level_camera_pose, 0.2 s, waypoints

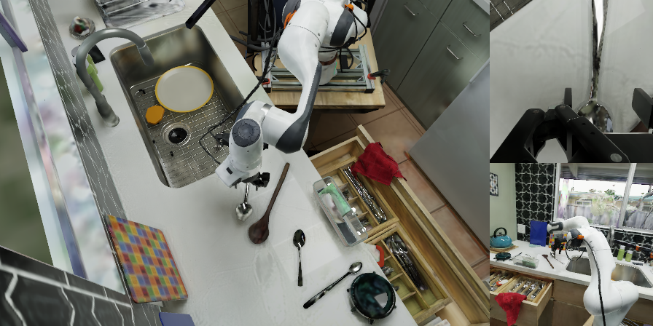R 9 1067 448, 1 100 2, 99 -1 -12, 64. Camera 1382, 0 89 45, 100 0 0
R502767362501600502599499488064

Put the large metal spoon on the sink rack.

R502770361501600500599499488053
